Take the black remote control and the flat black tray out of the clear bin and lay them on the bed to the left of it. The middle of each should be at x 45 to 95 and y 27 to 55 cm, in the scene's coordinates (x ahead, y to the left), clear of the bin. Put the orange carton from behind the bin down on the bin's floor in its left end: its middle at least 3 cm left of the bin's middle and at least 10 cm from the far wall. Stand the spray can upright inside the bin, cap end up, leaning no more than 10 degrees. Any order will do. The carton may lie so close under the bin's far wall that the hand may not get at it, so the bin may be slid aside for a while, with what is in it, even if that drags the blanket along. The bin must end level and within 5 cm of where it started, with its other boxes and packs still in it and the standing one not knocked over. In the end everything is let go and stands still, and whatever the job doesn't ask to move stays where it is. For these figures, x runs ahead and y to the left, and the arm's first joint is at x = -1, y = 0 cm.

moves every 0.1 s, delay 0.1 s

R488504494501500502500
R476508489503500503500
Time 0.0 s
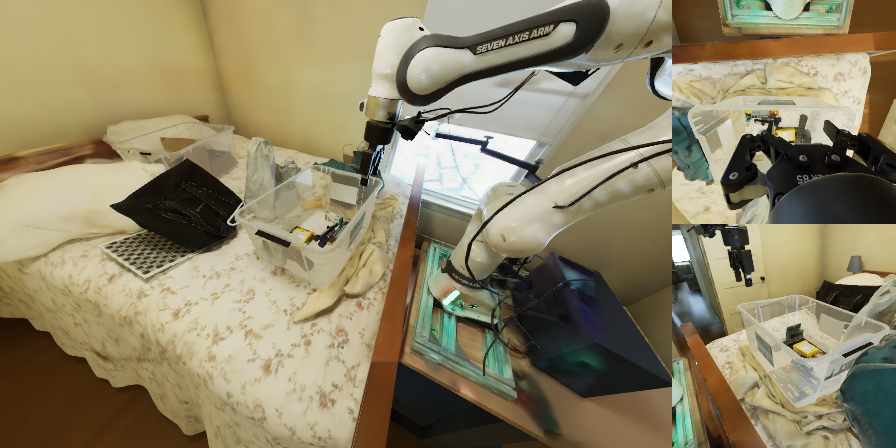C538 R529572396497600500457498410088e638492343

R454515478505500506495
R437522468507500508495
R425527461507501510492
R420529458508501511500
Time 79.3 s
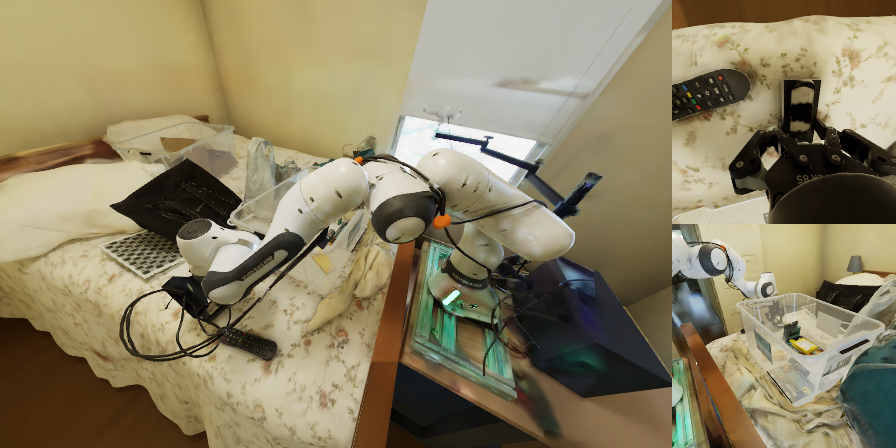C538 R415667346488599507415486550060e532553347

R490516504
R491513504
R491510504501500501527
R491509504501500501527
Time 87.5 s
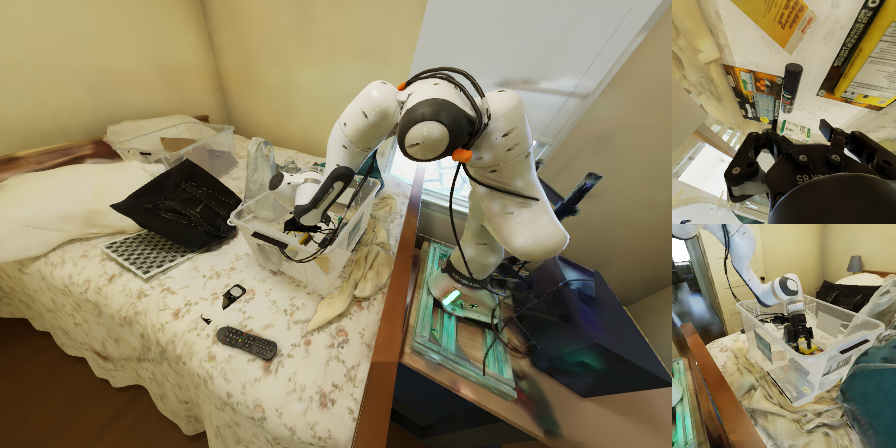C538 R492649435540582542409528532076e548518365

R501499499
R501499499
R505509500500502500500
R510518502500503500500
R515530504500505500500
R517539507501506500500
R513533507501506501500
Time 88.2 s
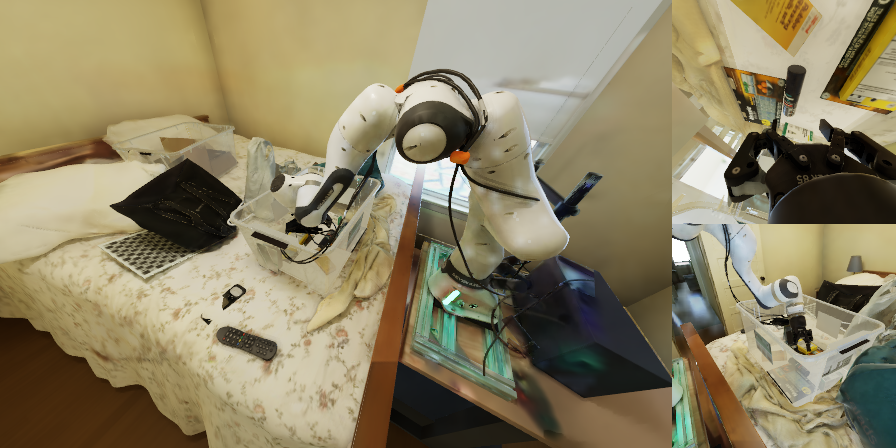C538 R494651435541582541410528533076e547519365

R510533507502505501500
R507530507502505501500
R503523505502504502500
R501522505501504502500
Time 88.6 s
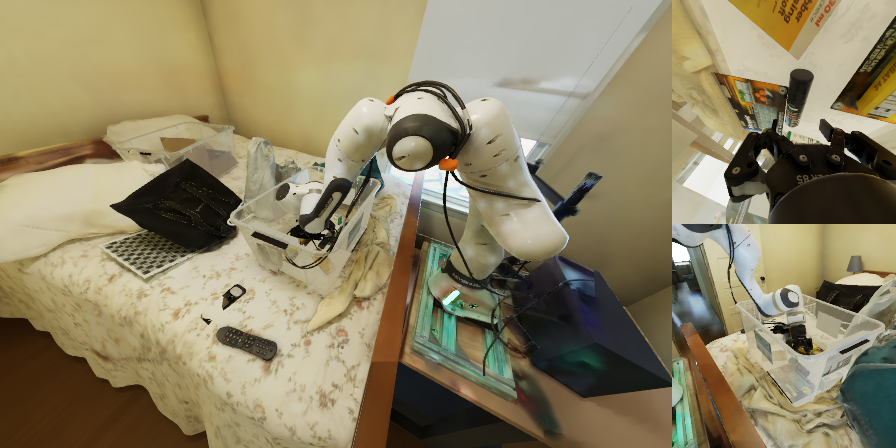C538 R499661437543581539412530536076e544524367

R499521506501503502500
R498517506501503502500
R497516505502502502500
R496515504502502502500
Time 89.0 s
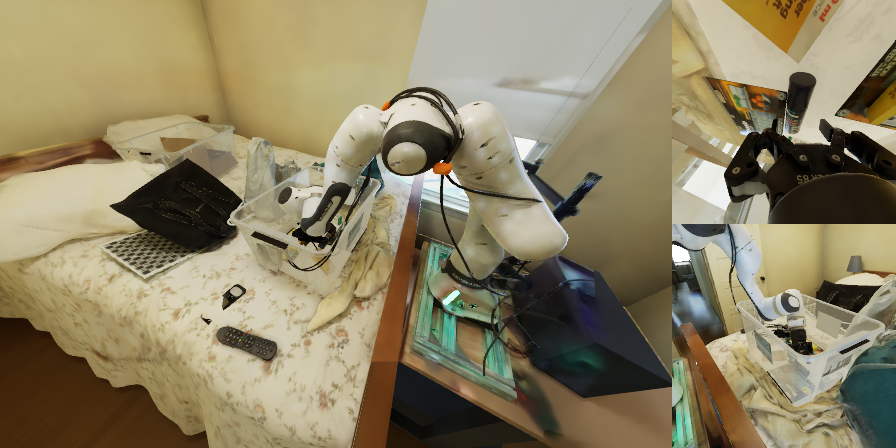C538 R500665438543581538412529537076e543526368

R496512503502502502500
R496509503502502501500
R496507503502503501500
R496506503502503501500
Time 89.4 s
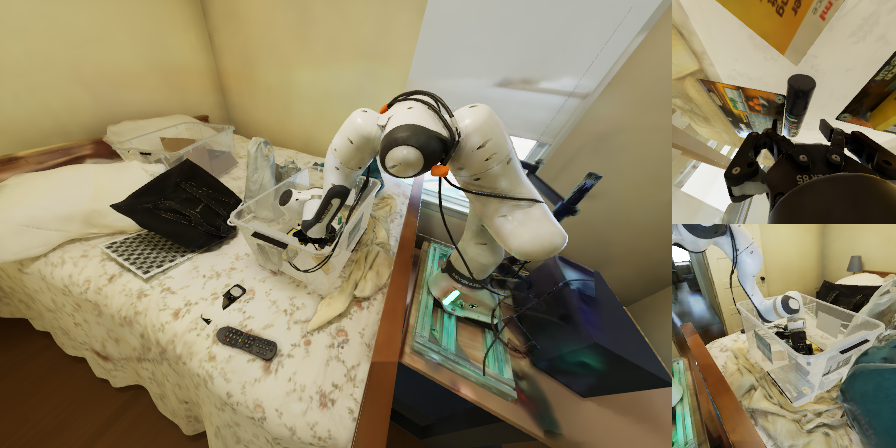C538 R500667438543581539412529537076e542528368

R497506503501503501500
R498506502501503501500
R496505503501502501487
R493503503501501501487
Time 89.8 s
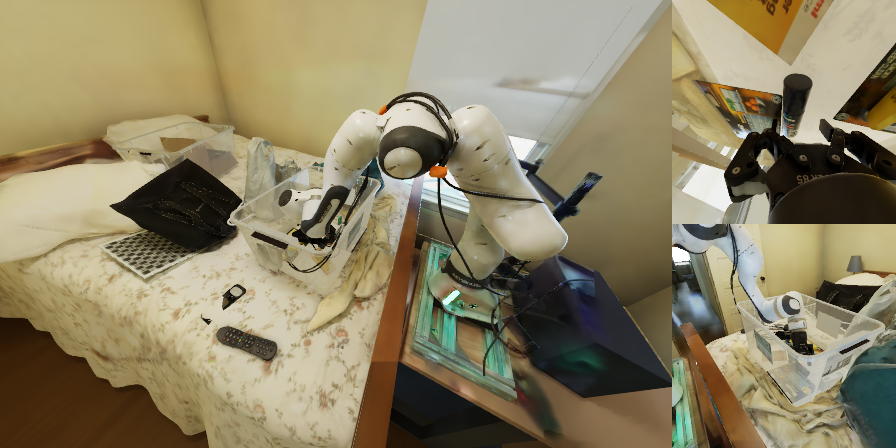C538 R499667439543581539412528538075e541529368

R491501503500501500490
R490500503500500500489
R491499503500501500490
R494499502500501499490
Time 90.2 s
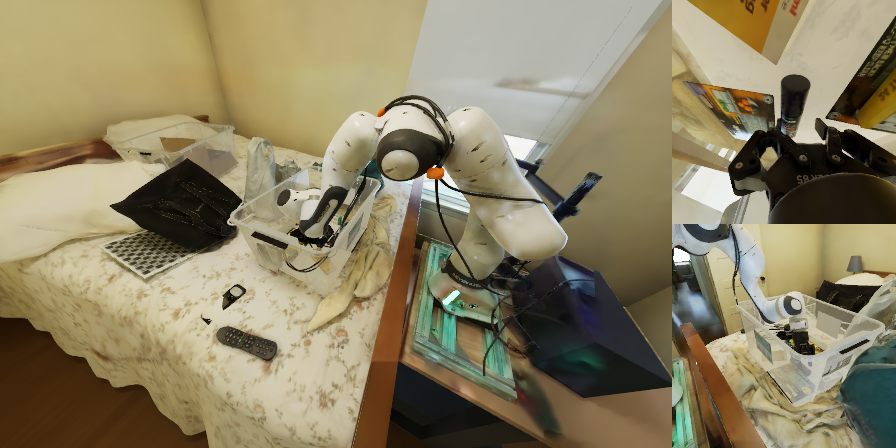C538 R497668440542582539412527539063e541530369

R497499500499501498460
R500499499499501498460
R501499498499500498460
R502499498499500498460
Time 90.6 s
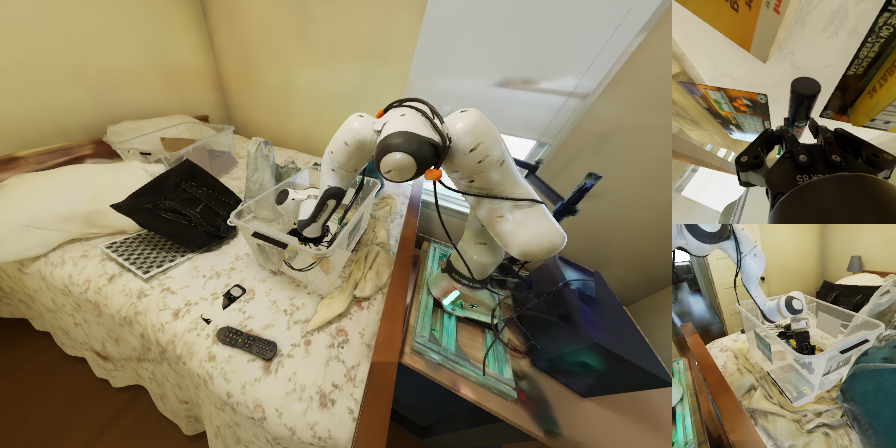C538 R495668441542582539412526539038e540531369

R502499498499500498466
R502499498499500498466
R501499499499500499466
hold
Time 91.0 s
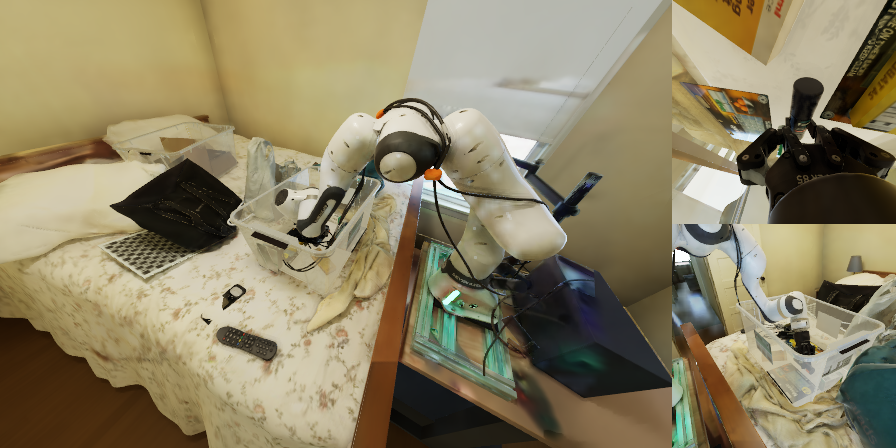C538 R495668440543582539412527540035e540531370

hold
hold
hold
hold
hold
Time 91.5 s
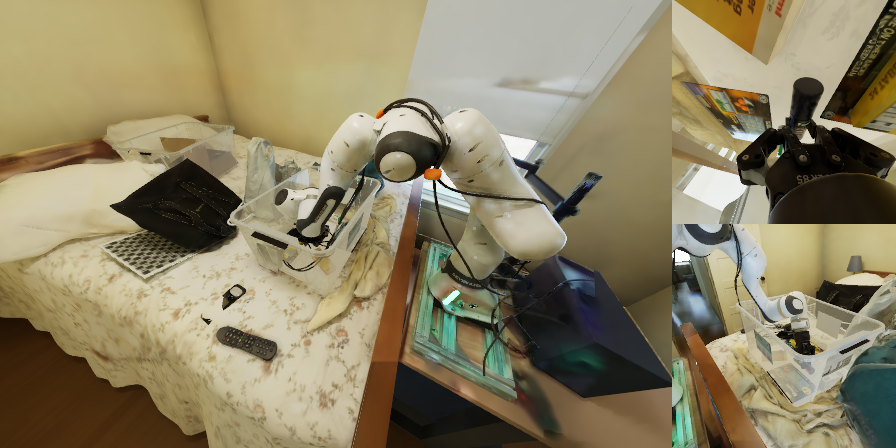C538 R495668440543582539412528540035e540531370

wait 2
R500485499
R499471498
R496456490495500502490
R494444482491500505490
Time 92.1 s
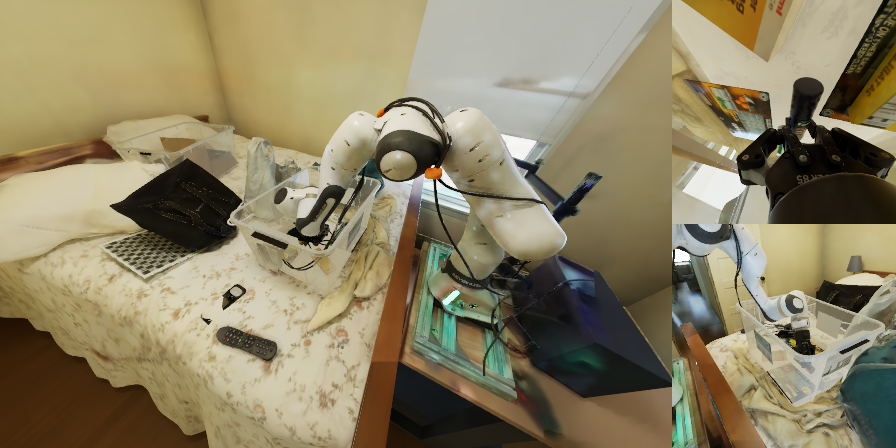C538 R495666440543582538412528539035e541530370

R491446470483501509490
R492452461476501512490
R494460455472502514490
R495465455471501515490
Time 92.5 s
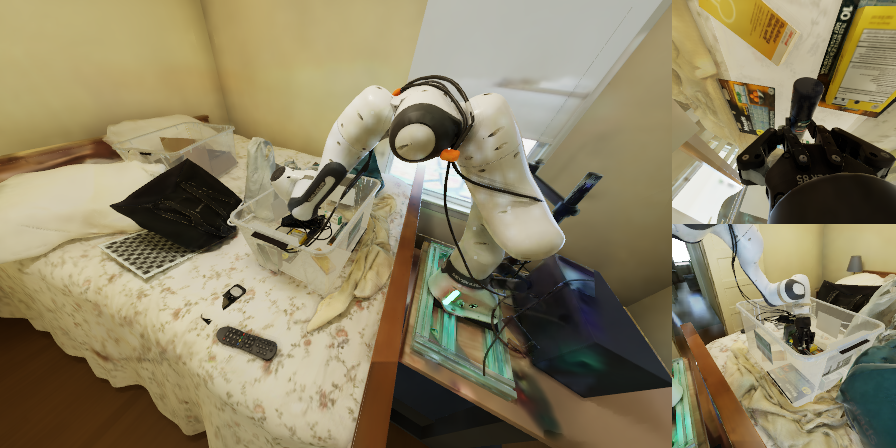C538 R489653433537590524410527535035e548520372

R495470454471501515490
R494473454472501514490
R493479452473501514490
R492484452473501514490
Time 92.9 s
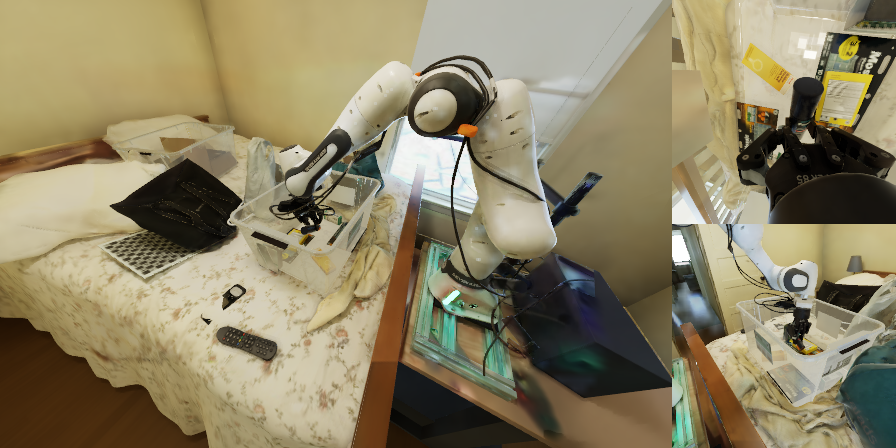C538 R484645421522597494407523529035e556513378

R492490452473501514490
R492494452473501513490
R491499453473502513490
R490503453473502513490
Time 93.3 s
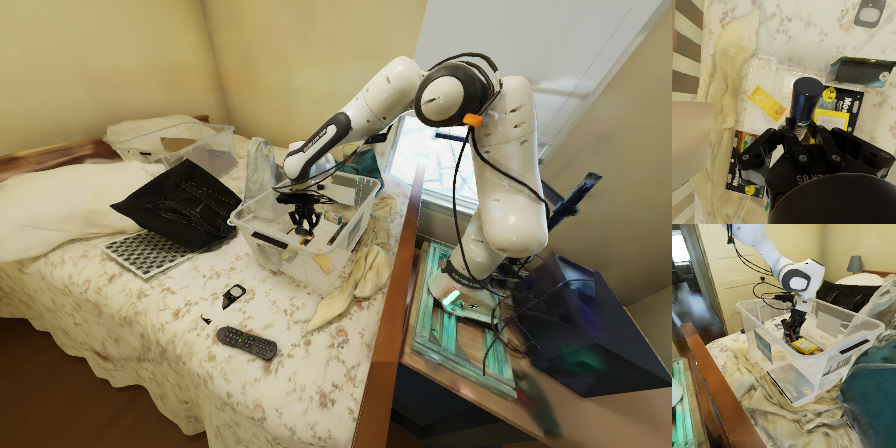C538 R478641407507593465404516523035e560511383

R490510457474502512490
R491517461474502511490
R494525470476502510490
R495530478477502509490
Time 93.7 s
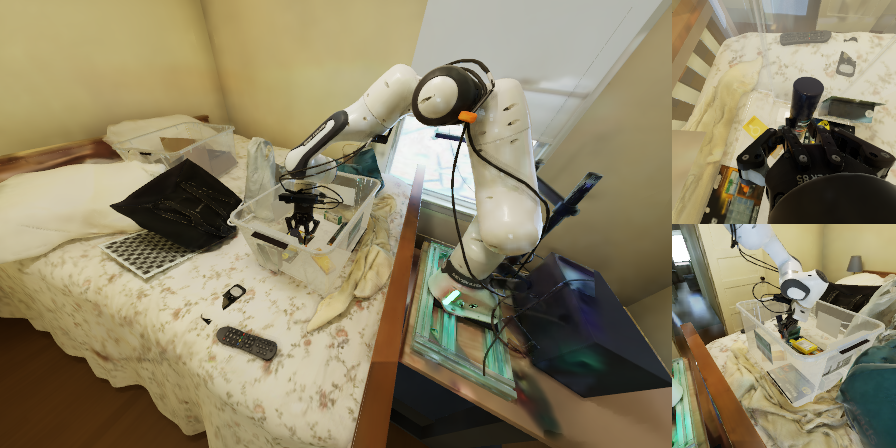C538 R474642393494580440402508520035e561514390

R496533487479502508490
R496535493481502507490
R496533496484502506490
R497531497486501505490
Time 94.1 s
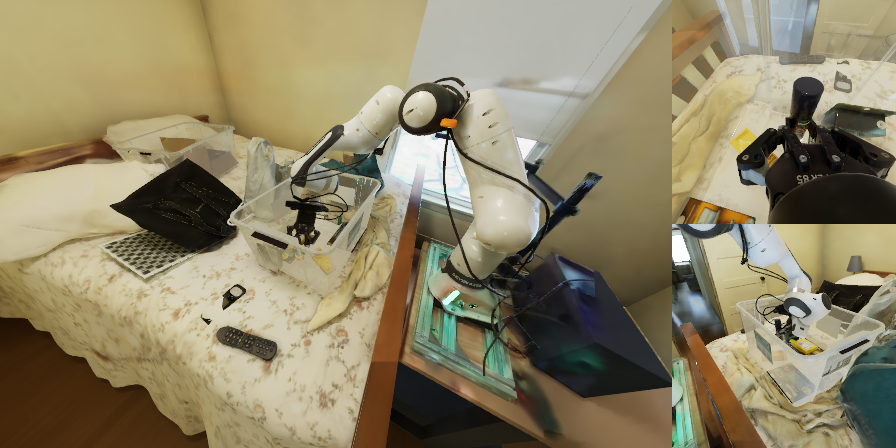C538 R473649388486564425402502520035e559523399

R497526497489501503490
R498522497491501501490
R499520498495501499490
R500520498497501498490
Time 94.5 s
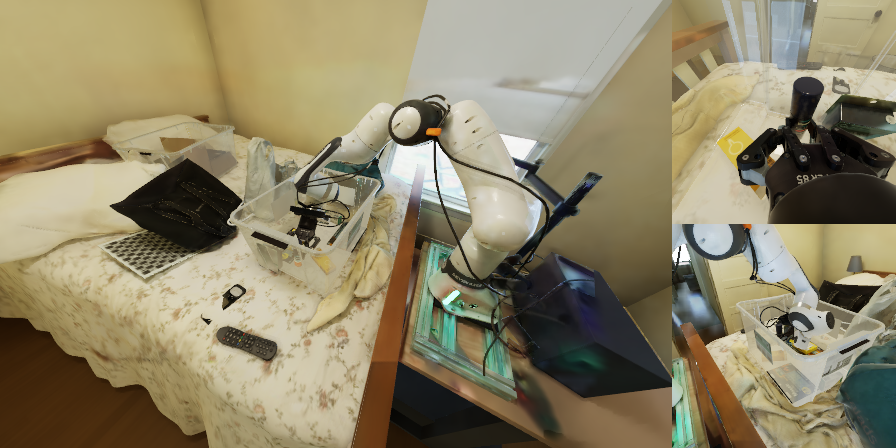C538 R472654388482555418402498520035e558531405

R501519498499500497490
R503518498499500497490
R504515499500500496490
R505512499500500496490
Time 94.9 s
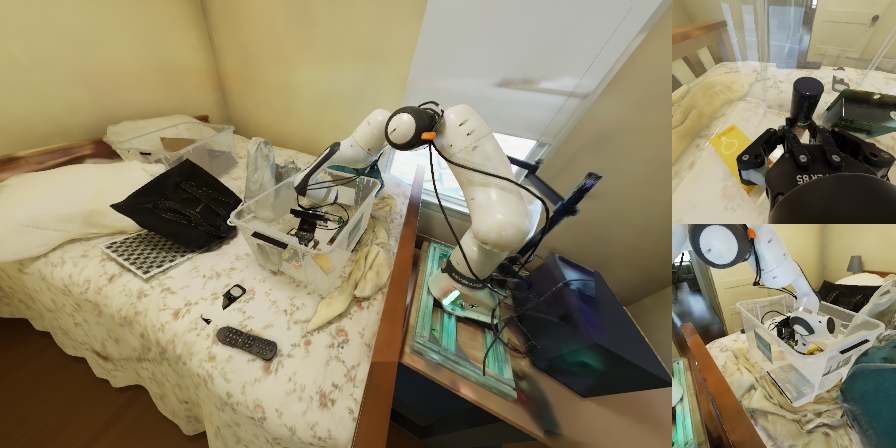C538 R471658388481552417402497520035e557535407

R505510499500500496490
R505509499500500496490
R506509499500500496490
R506509498500500496490
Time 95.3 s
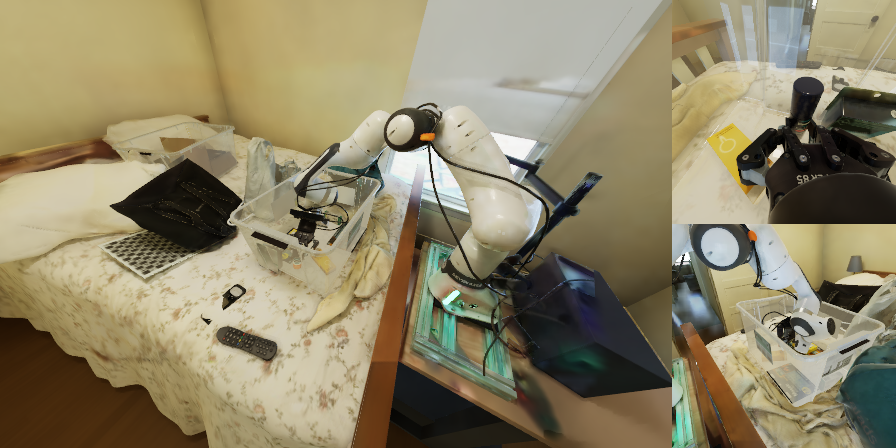C538 R471659388481552417402497520035e556536407

R506509499500500496490
R505507499501500496490
R504505501501500496490
R502502501502500497490
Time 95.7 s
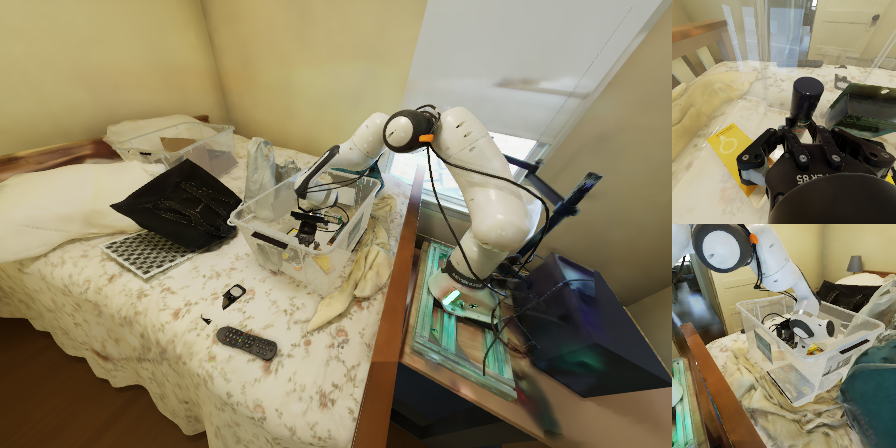C538 R472660387481551416402498520035e556537407

hold
hold
hold
hold
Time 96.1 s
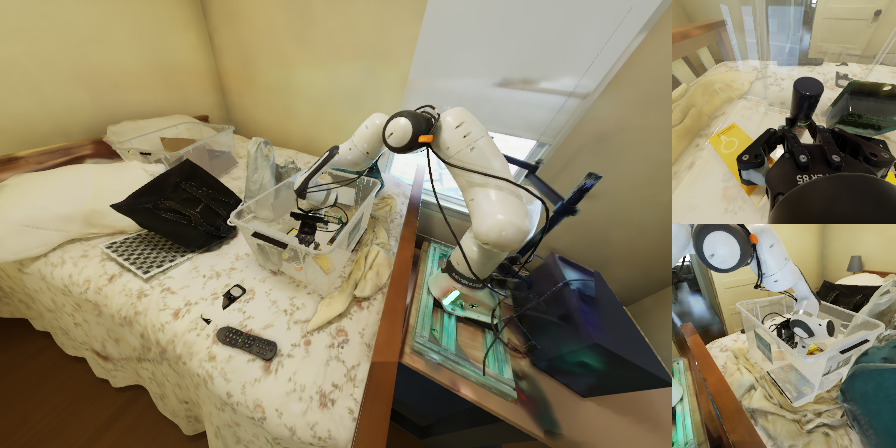C538 R472661387483552417402500521035e556537407

R502500501
R502500501
R502500501
R502500501
R502500501500501500524
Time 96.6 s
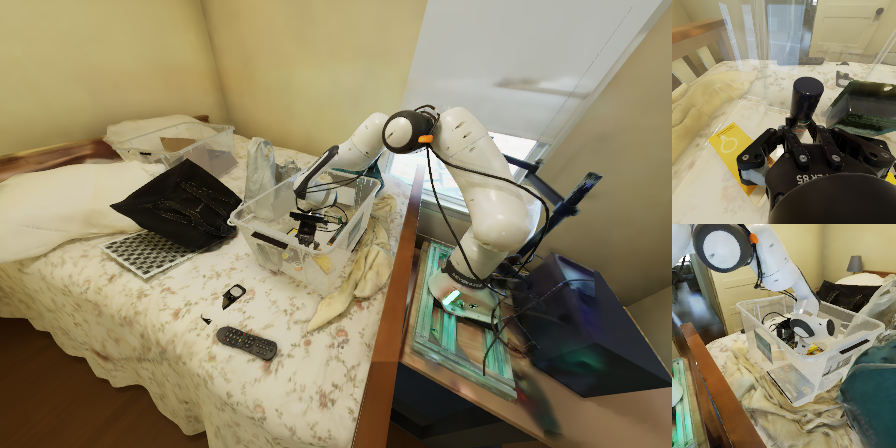C538 R472661387483553417402500520035e555537407

R502500500500501500524
R502500499500500500524
R501499499500500500517
R501499498500500500508
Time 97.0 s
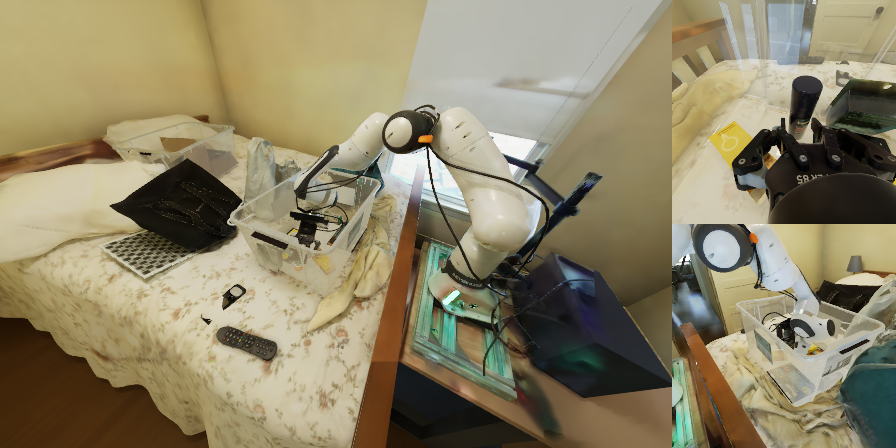C538 R472661388483553417402500520054e556537407

R501499498
hold
hold
hold
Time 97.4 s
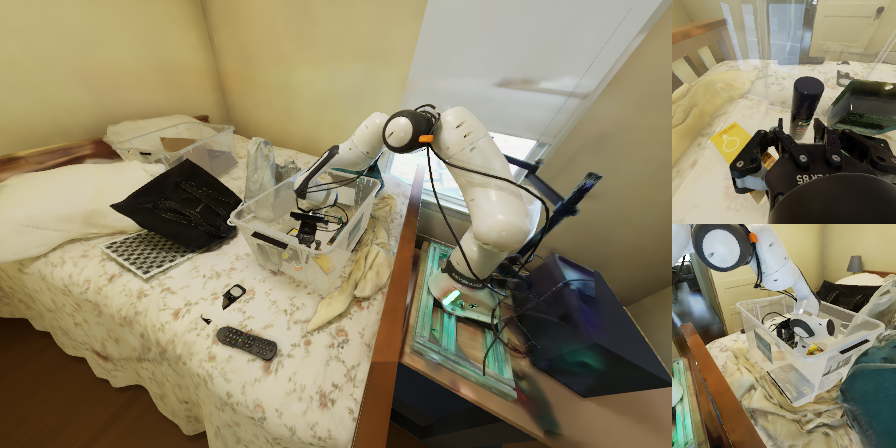C538 R472661387483553417402501520058e556537407

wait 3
R501494510
R503488519
R505476529502500500500
R508466536503500499500
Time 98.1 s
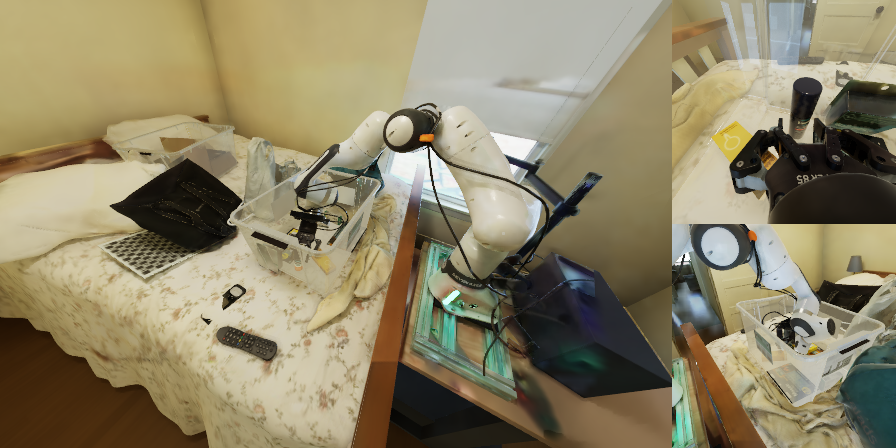C538 R472660388483553417402500520058e556536406

R510447534508500495500
R511432529514500491500
R513420522519499488500
R516413515522498486500
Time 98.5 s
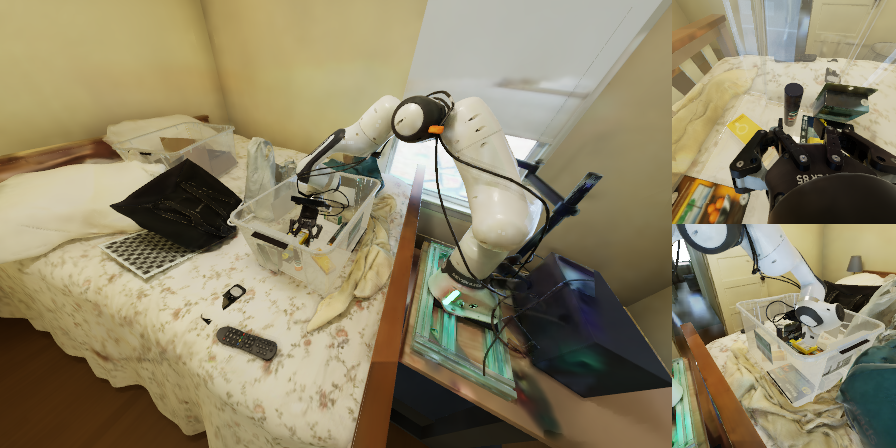C538 R473647401483563424403501522058e561526403

R522411510523498485500
R527413508524499485500
R534417507523500485500
R539421507523501485500
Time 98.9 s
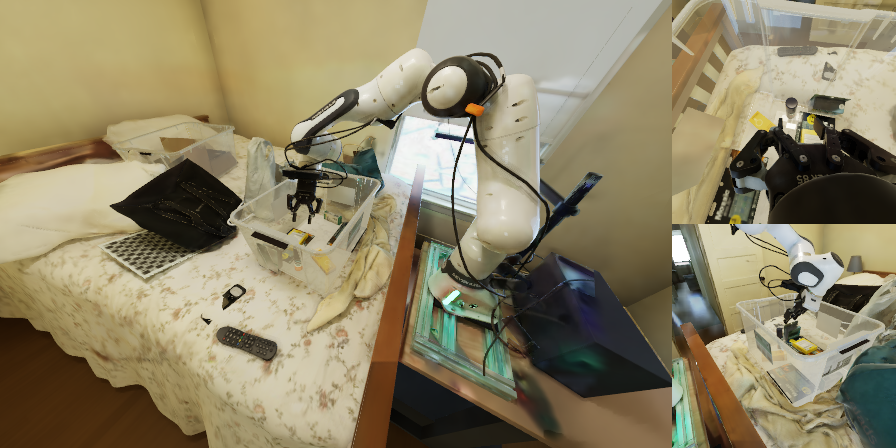C538 R474624405491579440403506522058e567509391

R539430506520501487500
R536438505518501488500
R530455503513501490500
R523469502509500492500
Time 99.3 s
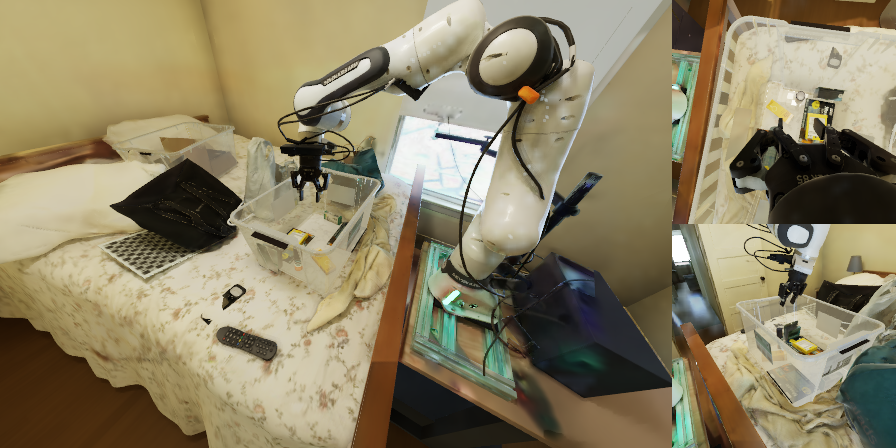C538 R483599408501593463404512525058e580496377

R516486501504500494500
R511497501501500495500
R508503501499500496500
R507504501499500496500
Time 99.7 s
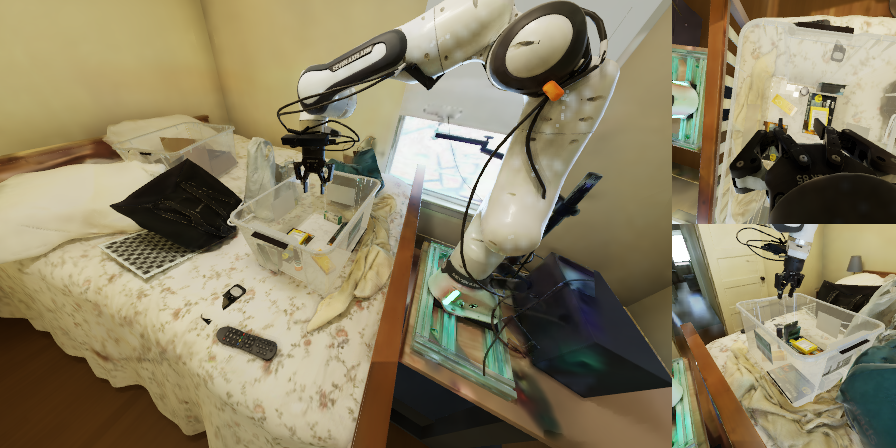C538 R487592408504595469404513526058e584493373

R505503501499500496500
R504501501499500497500
R502501501499500497500
hold
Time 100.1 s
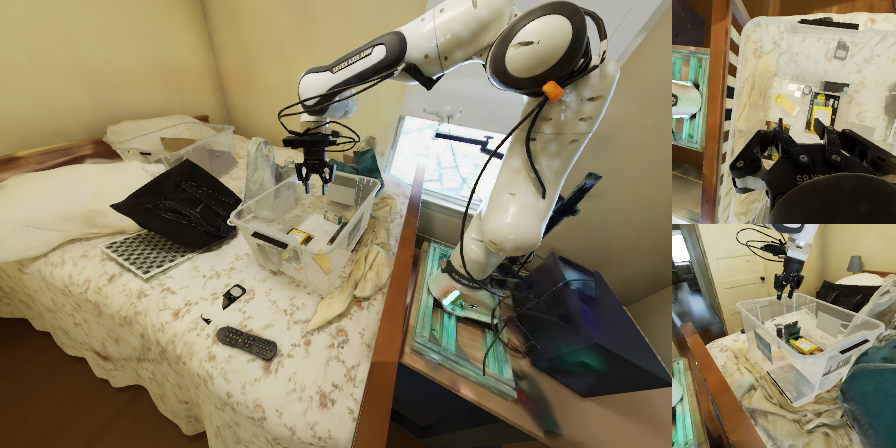C538 R488593408506595469405515527058e584493373

R498500501
R497500502
R496500502
R496500502
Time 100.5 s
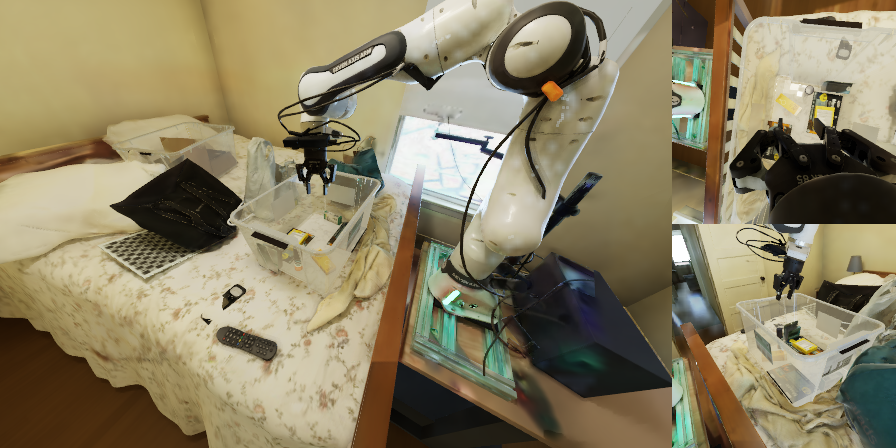C538 R489593408507595468405516527058e584493373

R497501502
R498500501
hold
hold
